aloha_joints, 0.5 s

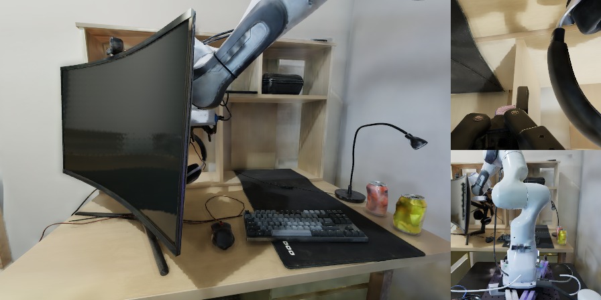R joints 26 34 10 -84 -50 134 76, 718 374 286, 59 -18 -79, 24 97 -4, 60. Camera 20 398 367, 97 -16 -18, -17 -99 1
[0.451, 0.594, 0.173, -1.469, -0.873, 2.334, 1.326, 0.68]

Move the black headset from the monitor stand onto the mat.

[0.445, 0.623, 0.185, -1.424, -0.852, 2.319, 1.278, 0.68]
